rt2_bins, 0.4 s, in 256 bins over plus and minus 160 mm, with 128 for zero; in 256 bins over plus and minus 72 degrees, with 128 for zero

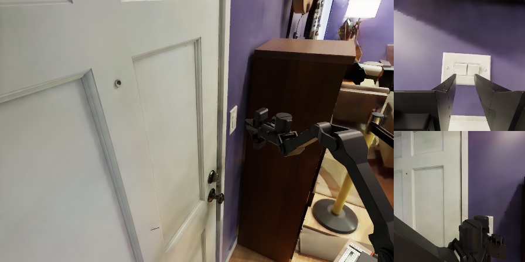R 600 -289 116, 99 -15 -1, -2 -6 -100, 27. Camera 115 494 609, 62 -60 -50, -71 -71 -4

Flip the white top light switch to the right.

0 147 124 125 133 126 127 173
